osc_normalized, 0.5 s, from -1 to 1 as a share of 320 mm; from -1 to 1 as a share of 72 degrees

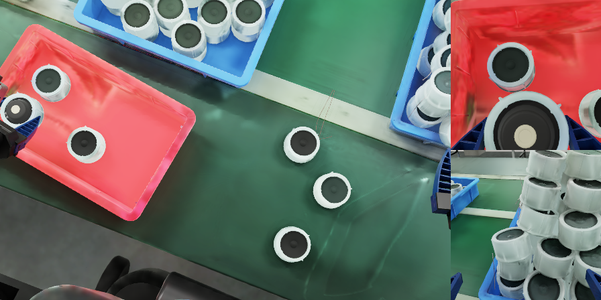R 431 -311 237, 92 28 -29, 28 -96 -5, 102. L 254 431 117, 59 -10 -80, -17 -99 0, 62. Camera 183 12 1047, 15 6 -99, 36 -93 0

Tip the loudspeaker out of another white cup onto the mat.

[0.000, 0.000, 0.000, 0.000, 0.000, 0.000, -1.00, 0.019, -0.231, -0.001, 0.002, 0.001, -0.118, 0.11]
